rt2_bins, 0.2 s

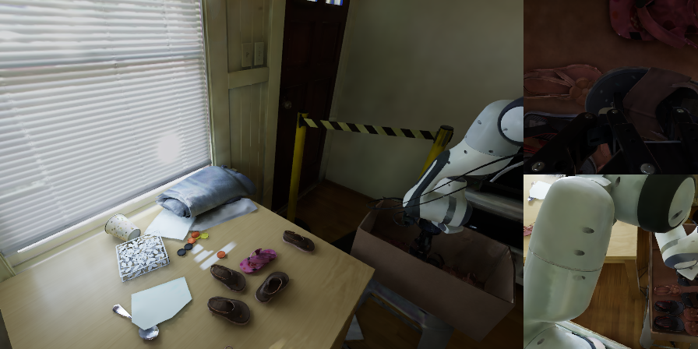R 458 -230 -17, -1 0 -100, 46 -89 0, 35. Camera 176 702 754, 73 -45 -52, -51 -86 3

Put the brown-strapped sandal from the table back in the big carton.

0 128 128 128 128 128 128 255
